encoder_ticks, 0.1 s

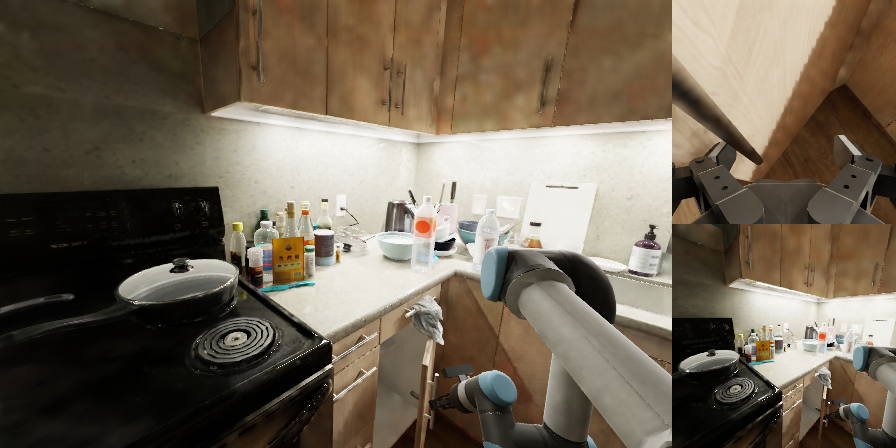R joints -235 -9 103 -221 -77 -16, 510 -390 -330, 52 -35 -78, -56 -83 0, 85. Camera 278 398 409, 66 -72 -20, -73 -68 2
-620,1949,3222,-470,1170,1863,85

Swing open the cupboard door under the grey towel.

-726,1924,3257,-409,1284,1667,85
